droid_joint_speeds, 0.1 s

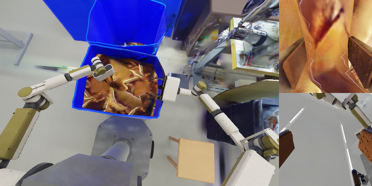R joints -25 45 -70 14 -76 -144, 484 -161 192, -7 95 29, -92 6 -39, 84. L joints 18 80 -58 -77 77 -91, 586 185 -100, 0 -1 -100, 67 -74 1, 49. Camera 260 -132 816, 26 4 -96, 16 -99 0

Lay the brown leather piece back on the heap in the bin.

[0.00, 0.00, 0.00, 0.00, 0.00, 0.00, 0.00, 0.01, -0.01, -0.02, 0.00, 0.00, -0.01, 0.50]
